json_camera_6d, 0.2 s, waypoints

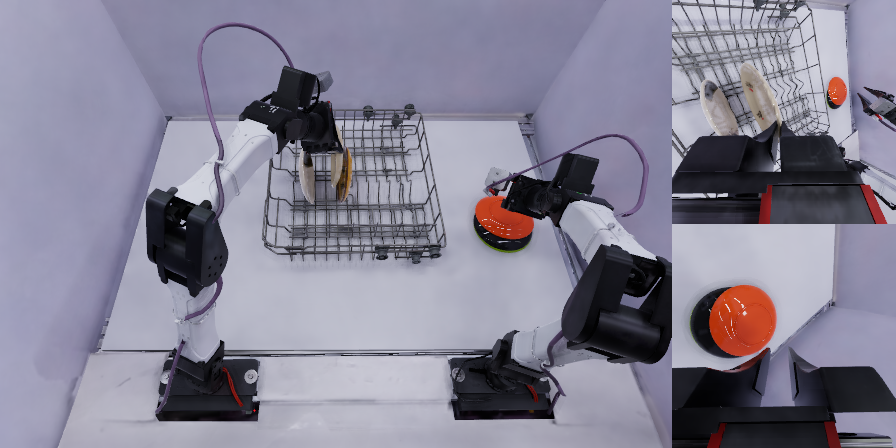R 454 -66 890, -9 -22 97, 29 -94 -19, 30. L 3 -173 840, 52 -12 85, 85 -3 -52, 5. Camera 858, 1 -50 -86
{"right": {"position": [0.454, -0.066, 0.890], "rotation": [-0.951, -0.269, -0.155, 0.295, -0.937, -0.186], "gripper": 0.030}, "left": {"position": [0.003, -0.173, 0.840], "rotation": [-0.088, -0.992, -0.092, 0.852, -0.027, -0.523], "gripper": 0.005}}

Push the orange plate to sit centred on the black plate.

{"right": {"position": [0.465, -0.088, 0.917], "rotation": [-0.761, -0.642, -0.092, 0.646, -0.764, -0.009], "gripper": 0.030}, "left": {"position": [0.010, -0.176, 0.865], "rotation": [-0.073, -0.995, -0.063, 0.854, -0.030, -0.519], "gripper": 0.000}}
